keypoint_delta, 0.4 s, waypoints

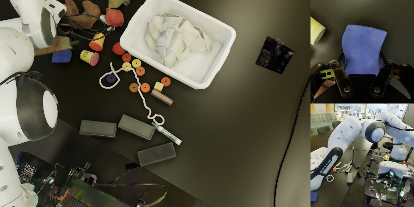R -364 1004 524, 1 100 2, -98 1 -21, 69. Camera 1029, 0 96 29, 100 0 0

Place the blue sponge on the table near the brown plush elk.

R502514507460501487537499504
